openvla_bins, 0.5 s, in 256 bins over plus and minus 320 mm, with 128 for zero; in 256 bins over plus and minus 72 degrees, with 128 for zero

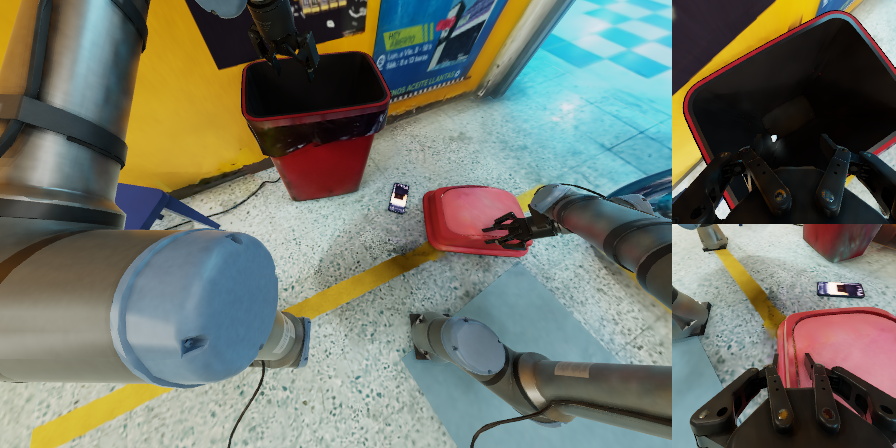R 560 45 697, -64 27 72, 15 -87 46, 42. L -107 -388 494, 12 13 98, 94 30 -15, 86. Camera 764, 0 -43 -90

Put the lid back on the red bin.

119 132 137 127 128 128 7 93 163 102 156 140 128 255
